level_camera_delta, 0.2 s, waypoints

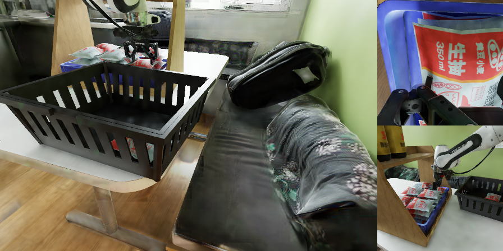R -192 223 874, 2 99 15, -99 0 14, 78. Camera 323, 2 51 86, 100 -4 0

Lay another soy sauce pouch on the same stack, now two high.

R498498501500498501509
